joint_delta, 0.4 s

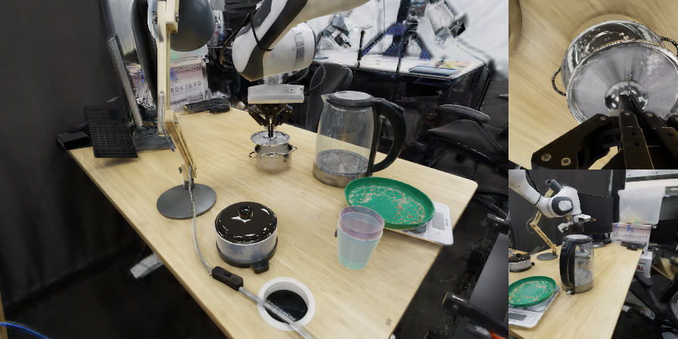R joints 34 58 -43 -84 38 135 24, 753 -22 105, 15 -15 -98, 69 73 0, 4. Camera 209 526 406, 66 -58 -49, -67 -74 -2

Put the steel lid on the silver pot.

R511487506458509534487496
